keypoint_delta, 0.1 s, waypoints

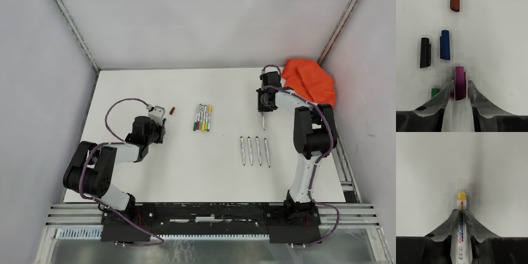R 266 916 631, 2 85 53, 100 -1 -2, 10. L -193 916 523, 29 55 78, 94 0 -35, 13. Camera 949, -3 87 49, 100 3 0

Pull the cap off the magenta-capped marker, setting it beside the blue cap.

R503508495505502495486503496 L499505494488503502512503493
